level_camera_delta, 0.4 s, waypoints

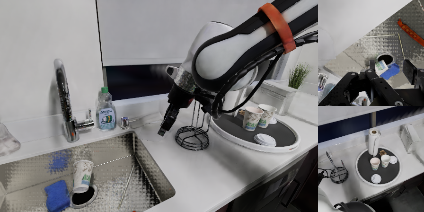R 26 282 451, -36 93 9, -20 1 -98, 45. Camera 450, 2 40 92, 100 -5 0

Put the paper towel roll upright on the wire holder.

R646424563505543507501
